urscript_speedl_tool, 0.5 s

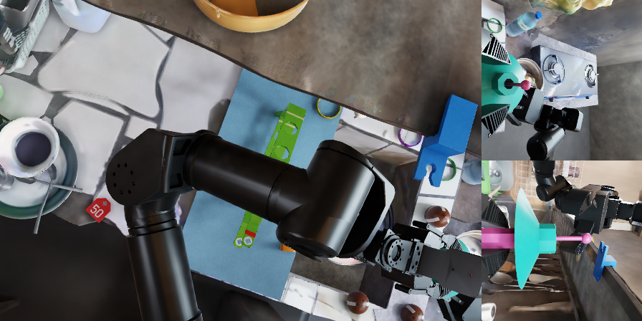R 443 771 -80, -71 -30 64, 68 -6 73, 22. L 414 680 -77, 81 55 -21, -30 8 -95, 46. Camera 1380, 12 98 13, 99 -12 0

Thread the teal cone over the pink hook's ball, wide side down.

speedl(in_tool([0.000, 0.000, 0.000, 0.00, 0.00, 0.00]), a=5) # right
rq_move(255) # right
speedl(in_tool([-0.001, -0.001, -0.010, 0.00, 0.00, 0.00]), a=5) # left
rq_move(127) # left
